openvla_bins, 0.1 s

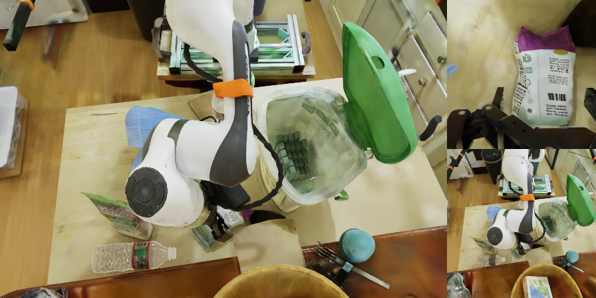R -15 155 762, 28 27 92, 54 75 -38, 85. Camera 822, -1 -45 -89

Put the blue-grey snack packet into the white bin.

128 128 128 128 128 128 255
